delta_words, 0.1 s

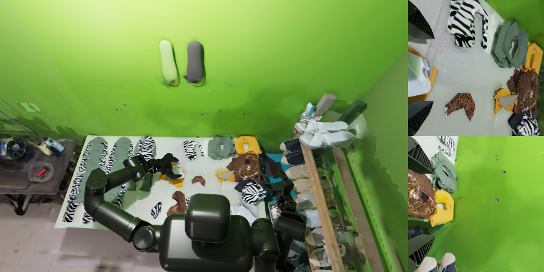R 357 1094 450, -24 26 94, 97 1 24, 94. L -133 1286 540, 71 67 20, 26 1 -96, 94. Camera 1328, 1 85 52, 100 -1 0

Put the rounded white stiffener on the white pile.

L left 17 down 22 near 13 cw 3 close 1
